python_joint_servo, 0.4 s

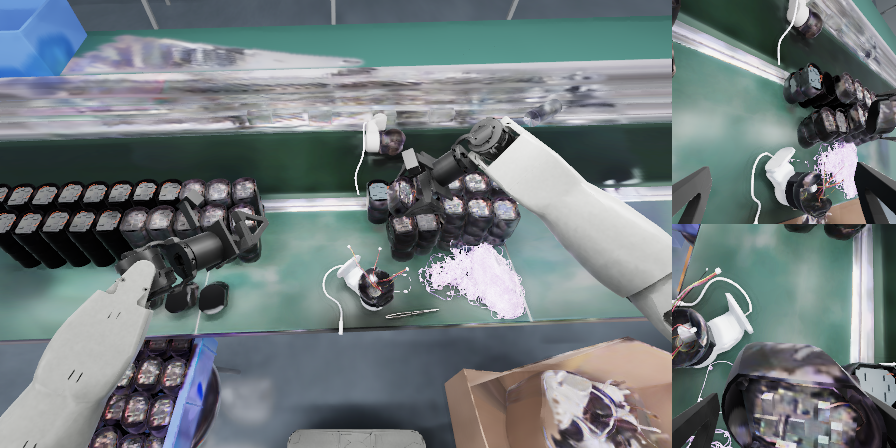R joints -40 -37 48 82 -3 -14 72, 616 -89 238, -4 65 -76, 99 14 7, 86. L joints -15 41 -1 -120 99 36 -25, 501 235 276, 67 -52 -53, 0 -71 70, 89. Torso joints -88. Base. Head 0 58. Camera 160 60 834, 54 1 -84, 0 -100 -1
right.servo_j([-0.696, -0.648, 0.837, 1.440, -0.060, -0.247, 1.261])
right.gripper.move(0.086)
left.servo_j([-0.261, 0.721, -0.023, -2.103, 1.735, 0.627, -0.437])
left.gripper.move(0.089)
torso.move(-0.088)
base.move(0.000, 0.000, 0.000)
head.move(0.000, 1.011)

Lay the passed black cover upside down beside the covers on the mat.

right.servo_j([-0.541, -0.568, 0.684, 1.428, -0.317, -0.114, 1.183])
right.gripper.move(0.068)
left.servo_j([-0.166, 0.554, -0.125, -1.988, 1.872, 0.588, -0.274])
left.gripper.move(0.090)
base.move(0.000, 0.000, 0.001)
